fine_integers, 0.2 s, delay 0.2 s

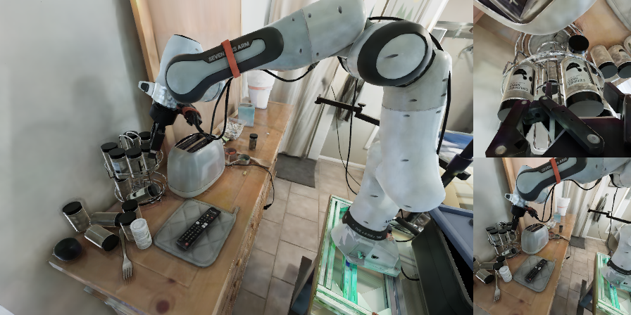R 686 255 210, 26 29 -92, -73 68 0, 69. Camera 208 596 551, 37 -75 -55, -87 -48 6
68592,25460,21010,-11094,25350,2281,6861

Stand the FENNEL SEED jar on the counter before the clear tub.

68552,26085,20794,-10857,25083,2390,6877
